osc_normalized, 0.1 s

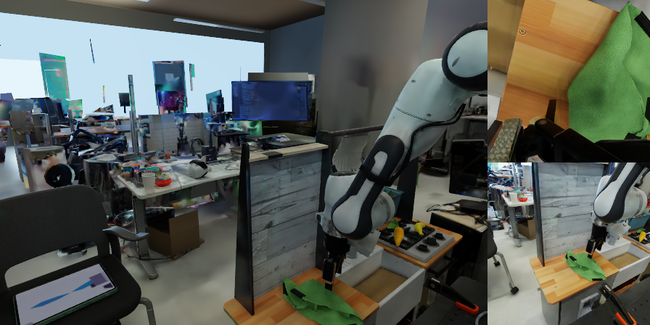R 571 -21 76, -1 0 -100, -40 92 0, 85. Camera 115 603 636, 81 -53 -25, -54 -84 0

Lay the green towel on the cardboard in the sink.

[-0.002, -0.003, -0.049, 0.000, 0.000, 0.000, -1.00]
